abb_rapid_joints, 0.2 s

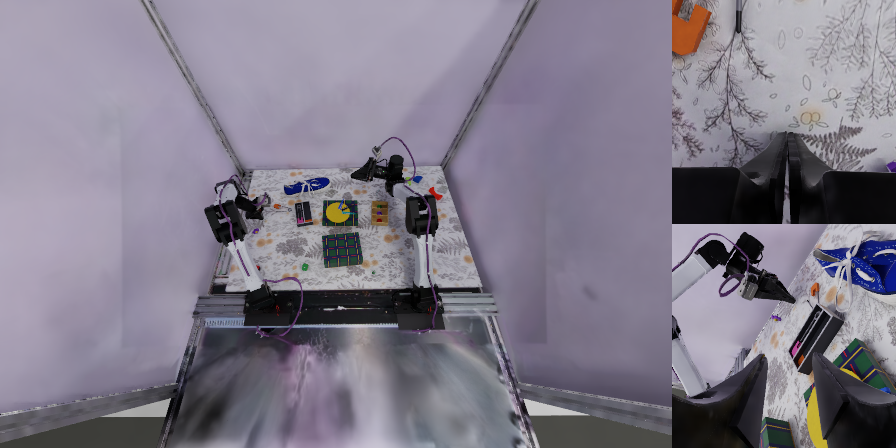R joints 8 140 105 35 -66 57, 545 -58 185, 28 96 1, 53 -15 -83, 34. L joints 22 136 110 -74 34 106, 423 403 19, 8 -56 -82, -99 -14 0, 0. Camera -169 10 958, 50 2 -86, 0 -100 -2
T_ROB_R: MoveAbsJ [8.1,139.8,105.3,34.9,-65.7,56.8], vmax, fine, tool0;
T_ROB_R: g_MoveTo 33.6;
T_ROB_L: MoveAbsJ [21.6,135.9,110.1,-73.6,33.9,106.2], vmax, fine, tool0;
T_ROB_L: g_MoveTo 0.0;

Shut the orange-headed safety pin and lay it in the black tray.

T_ROB_R: g_MoveTo 33.7;
T_ROB_L: MoveAbsJ [21.5,135.3,109.4,-73.1,33.8,105.1], vmax, fine, tool0;
